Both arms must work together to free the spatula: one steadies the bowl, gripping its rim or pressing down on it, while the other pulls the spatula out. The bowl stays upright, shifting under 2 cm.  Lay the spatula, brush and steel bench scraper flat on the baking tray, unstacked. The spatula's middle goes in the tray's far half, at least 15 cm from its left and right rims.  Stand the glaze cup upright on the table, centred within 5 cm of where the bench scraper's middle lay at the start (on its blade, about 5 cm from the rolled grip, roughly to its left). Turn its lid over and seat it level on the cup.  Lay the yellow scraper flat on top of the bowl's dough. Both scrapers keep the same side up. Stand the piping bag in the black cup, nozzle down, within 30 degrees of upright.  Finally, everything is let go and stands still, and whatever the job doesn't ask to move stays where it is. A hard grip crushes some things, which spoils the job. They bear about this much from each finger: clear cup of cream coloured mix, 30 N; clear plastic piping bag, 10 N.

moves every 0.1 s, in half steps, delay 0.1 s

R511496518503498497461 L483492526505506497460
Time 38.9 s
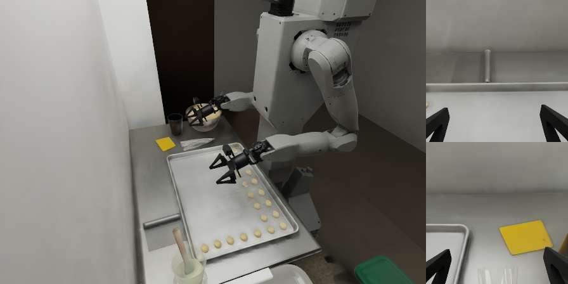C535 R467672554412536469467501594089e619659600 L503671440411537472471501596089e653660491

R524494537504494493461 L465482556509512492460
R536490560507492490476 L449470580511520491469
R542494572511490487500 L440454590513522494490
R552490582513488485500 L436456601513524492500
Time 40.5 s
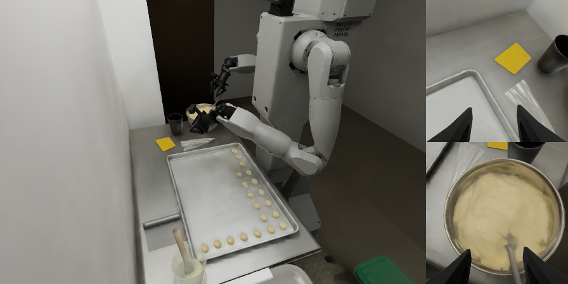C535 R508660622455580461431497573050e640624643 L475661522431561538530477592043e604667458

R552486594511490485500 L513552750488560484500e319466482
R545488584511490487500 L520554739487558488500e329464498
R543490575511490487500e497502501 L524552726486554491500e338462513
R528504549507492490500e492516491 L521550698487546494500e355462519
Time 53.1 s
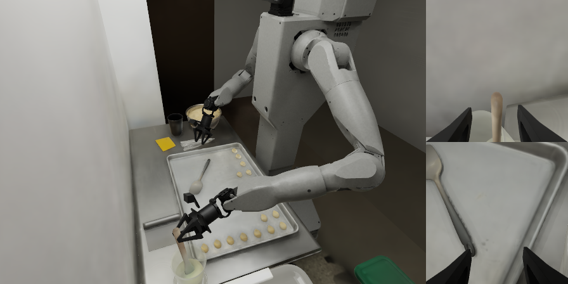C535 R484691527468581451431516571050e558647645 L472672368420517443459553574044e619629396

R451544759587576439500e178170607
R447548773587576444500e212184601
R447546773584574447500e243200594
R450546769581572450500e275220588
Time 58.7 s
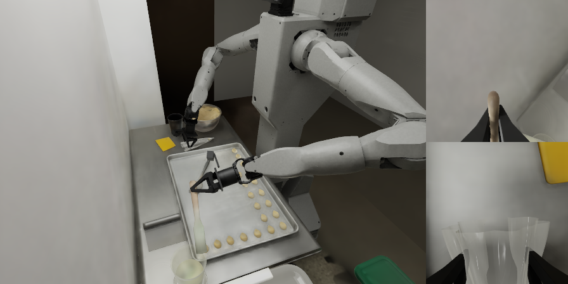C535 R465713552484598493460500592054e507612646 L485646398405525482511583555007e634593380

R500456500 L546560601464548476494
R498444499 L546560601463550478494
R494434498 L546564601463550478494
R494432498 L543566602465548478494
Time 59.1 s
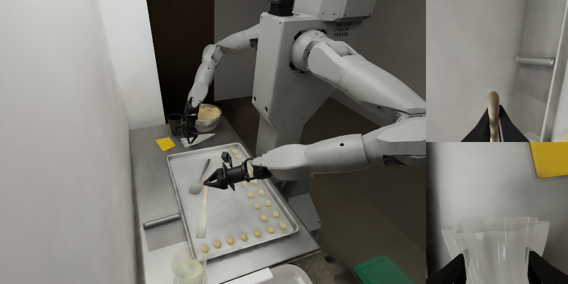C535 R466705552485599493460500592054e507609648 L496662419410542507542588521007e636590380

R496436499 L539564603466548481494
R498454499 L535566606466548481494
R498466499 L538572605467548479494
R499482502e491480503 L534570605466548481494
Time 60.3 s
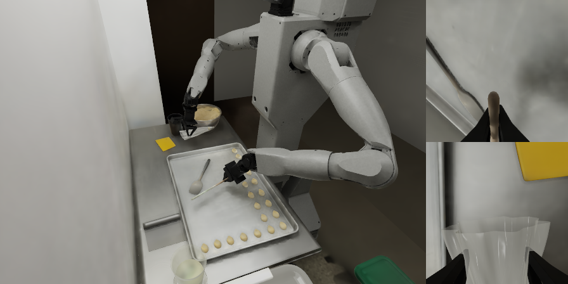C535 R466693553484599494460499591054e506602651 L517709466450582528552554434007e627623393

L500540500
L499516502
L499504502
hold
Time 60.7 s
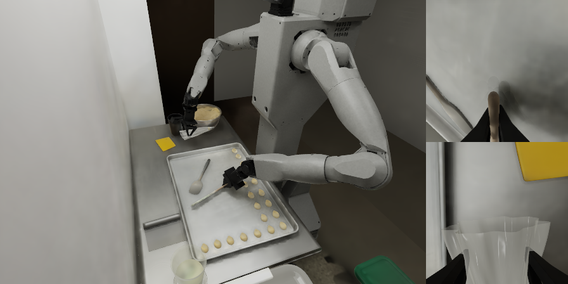C535 R466693553484599494460499591054e506602651 L517714466451583528553553434007e626626395

hold
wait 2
R491476508498502508500 L501502498500502500522
R483450513495502515500 L500502500500502500522
R472420522490502524500 L506488496500500500517
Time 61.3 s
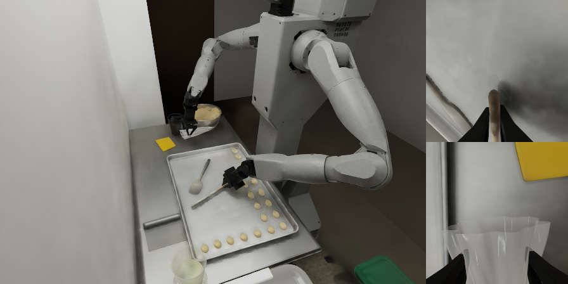C535 R466691553482598492460500592054e507601653 L517714466451582528552554433018e627625395

R463406530488502530500 L514474490
R460392540488504538500 L523448486
R456384547487504542500 L526430479
R453380550483504547500 L508436475496502499500
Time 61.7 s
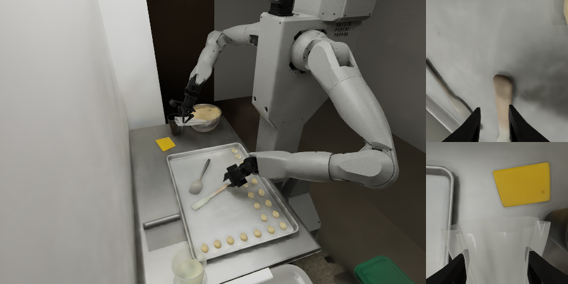C535 R457668558456588482462499592054e516591665 L520705465451582529551554433027e628620392

R445380554482506551500 L493450470494502498500
R443390560481506553500 L462472463491506495500
R443398561480506557500 L435478454487508496500
R441418565479506558500 L403478444482508496500
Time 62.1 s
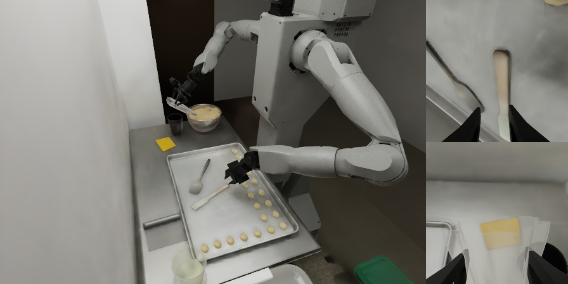C535 R446647566428564473465499594054e526582674 L519700459455586526551548429027e627616389

R443436566479506558500 L394482439481508494500
R452468558485506548500 L389482439483510495500
R459494550488506538500 L387480439482510496500
R473512533491504527500 L388480437481510494500e420534521
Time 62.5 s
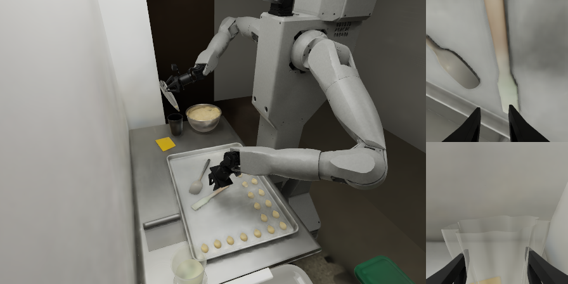C535 R434632577408526470469500595054e535577679 L501698447462591517548535420027e614621390

R483524522495502517500 L388480437481510494500e414532525
R495558509498500508500 L389482441483510495500
R501586503 L390482442483512495500
R508606501 L392482438481512494500
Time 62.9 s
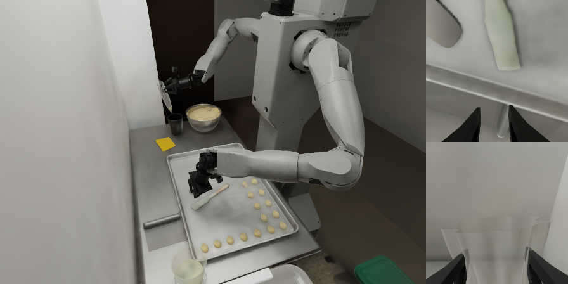C535 R430637581405513470470500595054e533580678 L481695433468595507543521412027e598626395

R509608499 L390480438481510494500
R506604500e488558479 L394478443483510495500
R506604500e490562478 L401478447482510496500e401470513
R510616501e493566477 L424492463486506498500e420466506
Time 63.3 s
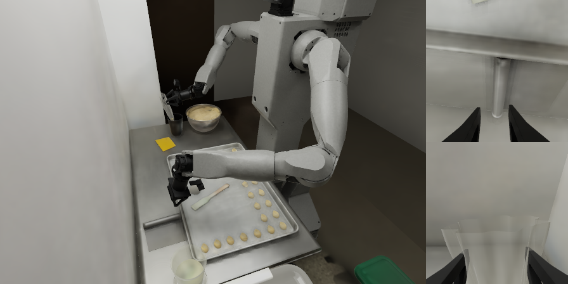C535 R431654581406514470470500595054e529588674 L462694421474596497537507407027e581626399

R516634501e490572472 L438504465490506497500e433468506
R518622504e491562474 L453510468494502500500
R520586496 L471518485
R508530494 L487514500
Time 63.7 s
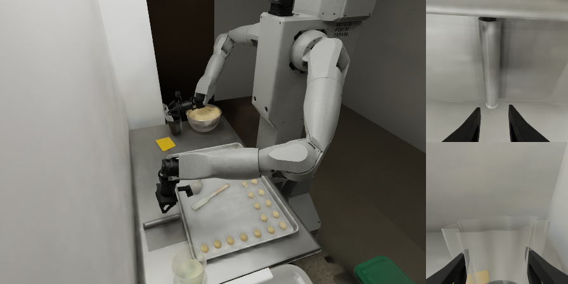C535 R433674581406514470469500595054e528598670 L451696414474596491534501406027e570622401

R501510498 L496508505e488488498
R501506504 Le494486494
R501506503 L496496499
R501506503 L490484491
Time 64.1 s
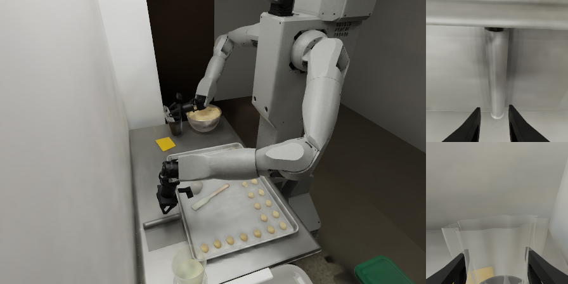C535 R433674581406513469469500595054e528599670 L453700417476597492533501406027e568621401

R502506501 L494488492
R501506503 L499498496
R499504502
hold
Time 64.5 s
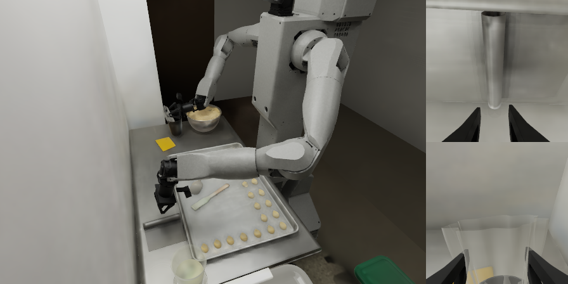C535 R433674581406513470469500595054e528599670 L451698415475596492534501406027e568621401

hold
hold
R502502501500500500533 L501514503500500500519
R502502501500500500533 L503526505500500500519
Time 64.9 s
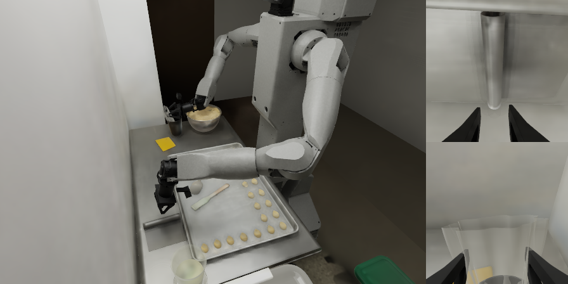C535 R433674581406514470469500595060e528599670 L451698415475596492534501406031e568621401

R500500500500500500520 L503550505500502500511
L501566511e482502511
R521490507 L499572508e475500513
R542484513 L494558500
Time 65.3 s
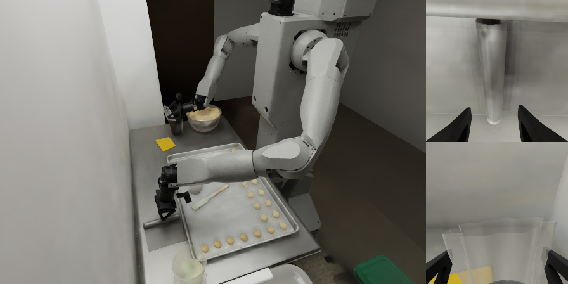C535 R433675581406514470470500595086e528598670 L452708416475596492533501406046e566621402

R571470521501500503500 L481528494
R588462528505500504500 L484514497
R574458511521498507500 L493508502
R547452498536496513500 L495502503e487484496
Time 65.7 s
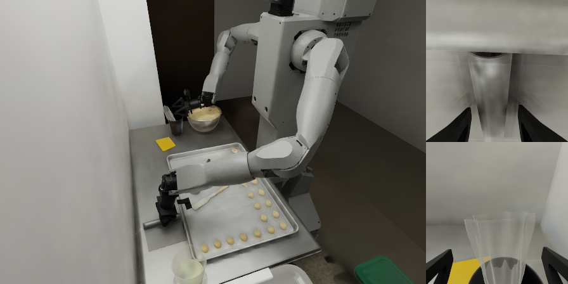C535 R446669585405513471470494595086e533593675 L450715416475597492533501406046e563623405

R531444481546494519500 Le488480492
R529434469552492523500 L494494498
R524438466558490521500e514490509 L495494496
R517444466563490520500e513492506
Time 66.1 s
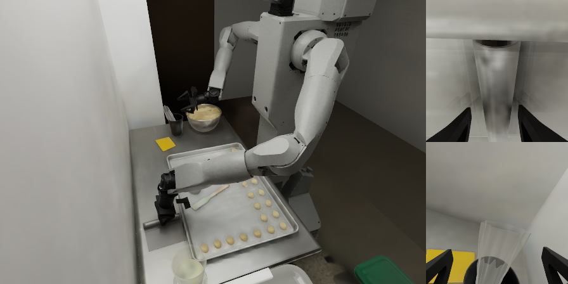C535 R453656580405510470468456584086e536588678 L449714416474596492533501405046e561620404

R517464461574488517500 L504504501
R515484459580486513500 L504504501e491484495
R494504448575482503500 Le490482493
R469516446570482499500 L499496497
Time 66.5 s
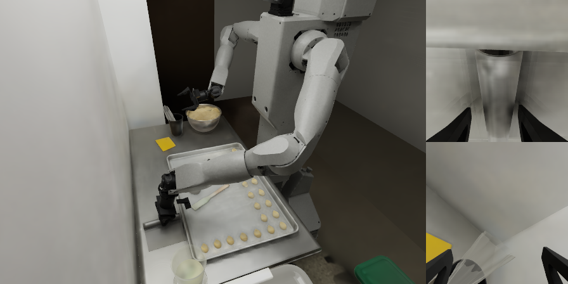C535 R455654575407518468467421552086e536588677 L450716417474596492533501405046e561620404

R445544441560484490500 L497494497
R429570440557486480500e447568449
R416588442548488475500e438576436
R415604444541490471500
